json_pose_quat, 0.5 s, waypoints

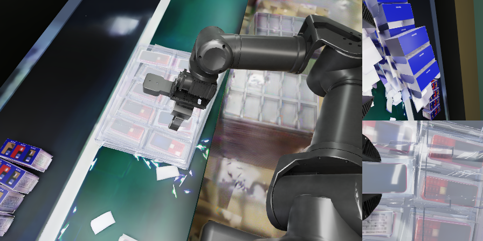R 310 -457 75, 26 2 -97, 8 -100 0, 47. L 263 325 373, 78 -23 -58, -28 -96 1, 94. Camera 190 -130 766, 13 -43 -89, -96 -29 0
{"right": {"position": [0.310, -0.457, 0.075], "rotation": [0.005, -0.990, -0.039, -0.132], "gripper": 0.047}, "left": {"position": [0.263, 0.325, 0.373], "rotation": [0.068, 0.880, -0.121, 0.455], "gripper": 0.094}}

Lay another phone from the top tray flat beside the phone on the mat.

{"right": {"position": [0.310, -0.425, 0.136], "rotation": [0.004, -0.990, -0.038, -0.133], "gripper": 0.002}}
